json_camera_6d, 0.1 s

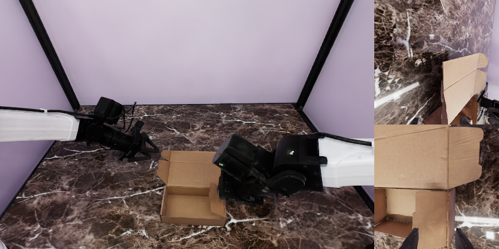R 105 177 514, -24 43 87, 95 27 13, 40. L -117 95 638, 76 40 52, 65 -57 -51, 37. Camera 580, -1 -76 -65
{"right": {"position": [0.105, 0.177, 0.514], "rotation": [0.178, -0.864, 0.472, 0.955, 0.268, 0.130], "gripper": 0.040}, "left": {"position": [-0.117, 0.095, 0.638], "rotation": [-0.088, -0.721, 0.687, 0.647, -0.566, -0.512], "gripper": 0.037}}

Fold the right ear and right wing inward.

{"right": {"position": [0.105, 0.177, 0.514], "rotation": [0.177, -0.864, 0.471, 0.955, 0.267, 0.131], "gripper": 0.040}, "left": {"position": [-0.116, 0.088, 0.636], "rotation": [-0.088, -0.735, 0.673, 0.645, -0.557, -0.524], "gripper": 0.038}}
